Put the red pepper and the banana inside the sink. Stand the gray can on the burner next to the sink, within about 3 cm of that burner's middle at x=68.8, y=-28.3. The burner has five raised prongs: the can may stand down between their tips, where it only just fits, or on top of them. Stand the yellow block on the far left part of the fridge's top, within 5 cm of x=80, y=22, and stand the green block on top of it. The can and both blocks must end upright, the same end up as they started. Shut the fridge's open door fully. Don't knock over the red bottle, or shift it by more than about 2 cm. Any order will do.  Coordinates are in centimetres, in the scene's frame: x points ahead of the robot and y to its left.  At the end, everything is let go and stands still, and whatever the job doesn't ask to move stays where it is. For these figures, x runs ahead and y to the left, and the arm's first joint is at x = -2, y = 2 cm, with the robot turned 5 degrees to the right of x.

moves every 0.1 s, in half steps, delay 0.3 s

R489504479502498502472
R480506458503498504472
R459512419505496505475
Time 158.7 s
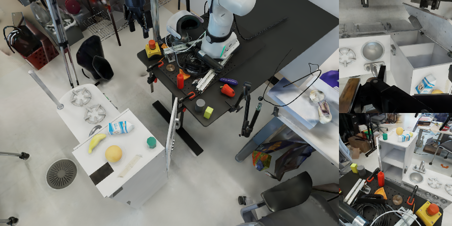C563 R468665422505594466567472431088e571570489

R442520387507496507486
R426528359509494507500
R416538344511494509500
R409544337511494509500
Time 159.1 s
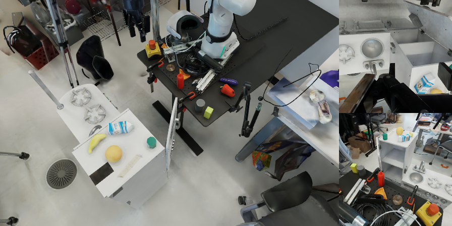C563 R465665414503594467570475433060e566569485

R405550335511494509500
R405554337512494511500
R403556338512494511500
R405562339508494513500
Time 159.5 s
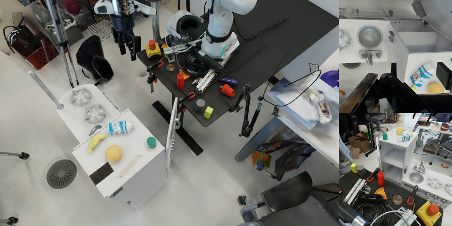C563 R457669395500596471573480435060e554567472

R407566337506494513500
R410576341504492514500
R412582342502492514500
R412586346502494514500
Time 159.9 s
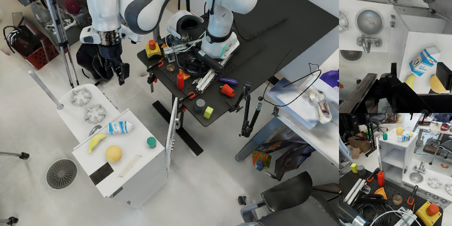C563 R445677372495597476577488438060e540571452

R415588348500494514500
R421586361500496514500
R426582373500496512500
R440576401499498508500
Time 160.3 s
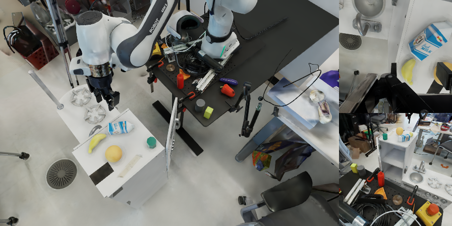C563 R435688351490597477581495442060e529582435

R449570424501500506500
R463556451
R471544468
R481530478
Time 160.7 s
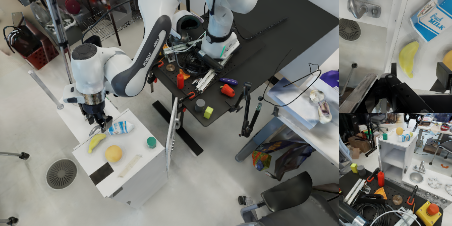C563 R426702333486596477583499444060e520596421

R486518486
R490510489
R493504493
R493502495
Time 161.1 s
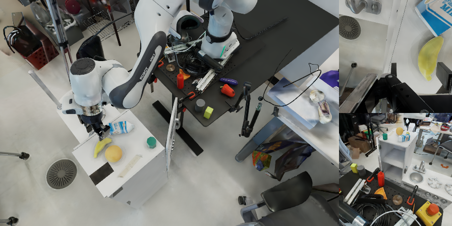C563 R424707330486597478583500445060e517602417

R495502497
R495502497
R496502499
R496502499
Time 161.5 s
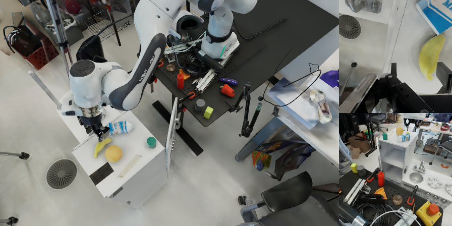C563 R423708329485596478583500444060e517603416

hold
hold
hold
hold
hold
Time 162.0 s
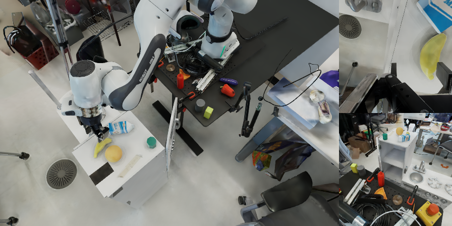C563 R423708329485596478583500444060e516604416

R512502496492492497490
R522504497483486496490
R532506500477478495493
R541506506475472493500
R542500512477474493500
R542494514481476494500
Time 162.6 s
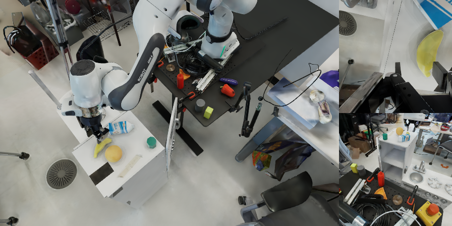C563 R423709327486595472584496445050e515604418

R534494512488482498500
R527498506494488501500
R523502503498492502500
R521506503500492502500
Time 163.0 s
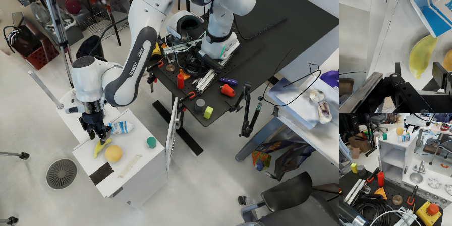C563 R426711326494591458589486456050e511603422

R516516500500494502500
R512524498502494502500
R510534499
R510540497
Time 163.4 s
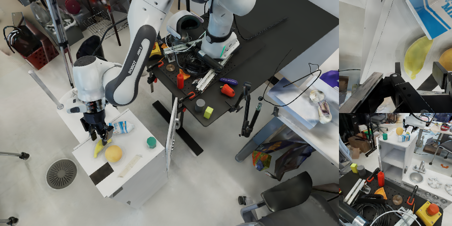C563 R428711325495590457589485457050e510603423

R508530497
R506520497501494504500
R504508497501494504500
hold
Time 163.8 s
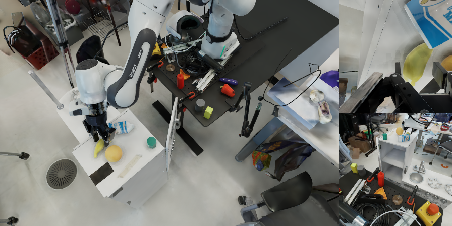C563 R429716324495590458589485457050e510604422

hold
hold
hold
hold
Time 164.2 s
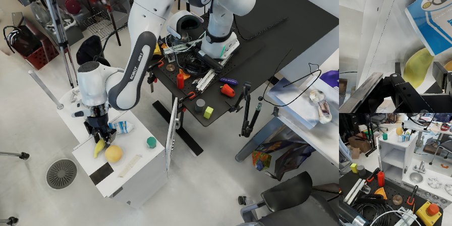C563 R429717324495590458589485458050e509605422

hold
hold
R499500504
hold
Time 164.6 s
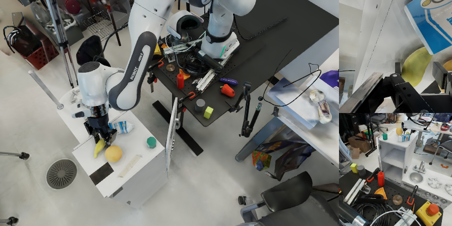C563 R430717323495590457590486460050e509605421

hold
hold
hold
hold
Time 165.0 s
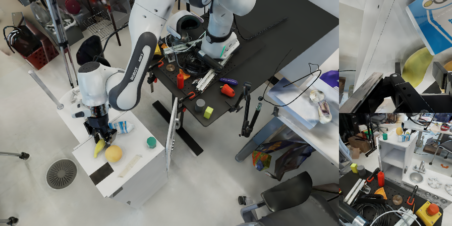C563 R429717324495590458591487460050e510605421

R502500502500502498460
R502500502500502498460
R502500502500500498460
R502500502500500500464
R502500502500500500470
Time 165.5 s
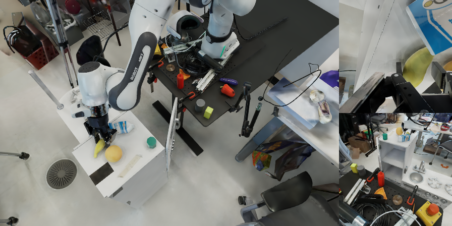C563 R429717324495590458590486459037e510605421

R502500502500500500471
R502500502500500500471
R502500502500500500471
hold
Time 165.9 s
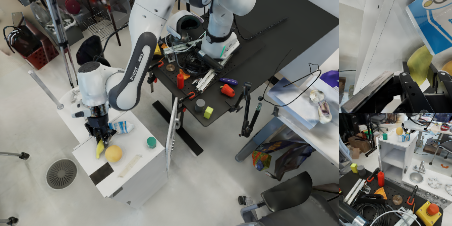C563 R429717324495590458590486459029e510604422

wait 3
R501474504
R499448504
R480420533502502500490
R462400564506504499490
R442412609512508498490
R428430639518510500490
R439484660518510496490
R458528663517510490490
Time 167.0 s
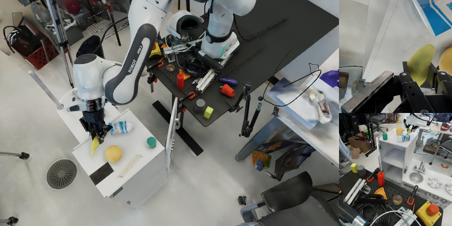C563 R425708327492590457590488458029e511601424

R489578653512506484490
R509606640508502483490
R526624620504500481490
R532630603500500484490
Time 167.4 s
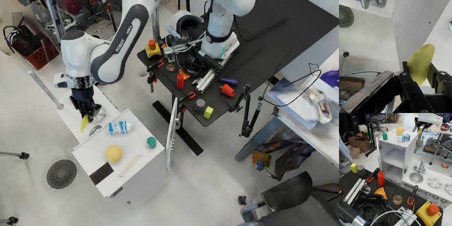C563 R413706352490593464587490451029e510596432

R530640585498500486490
R525646577498500488490
R519654566498502486490
R512658557496502486490
